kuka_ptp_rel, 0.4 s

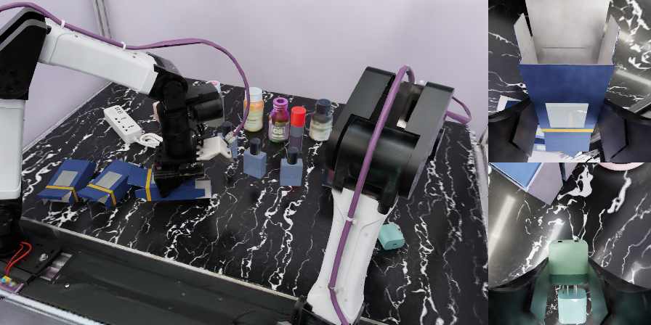R joints -11 100 62 -24 -25 -37, 390 -322 64, 51 34 -79, 55 -83 0, 41. L joints -43 110 79 -57 0 19, 249 95 54, 3 -2 -100, -88 -47 -1, 62. Camera -305 -324 651, 72 31 -63, 40 -92 0

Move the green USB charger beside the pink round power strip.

R: PTP_REL {A1 -0.39, A2 7.39, A3 3.62, A4 2.68, A5 -0.04, A6 -0.31}
R: GRIP(34.9)
L: PTP_REL {A1 -0.44, A2 0.34, A3 -0.45, A4 0.05, A5 0.79, A6 10.55}
L: GRIP(56.4)
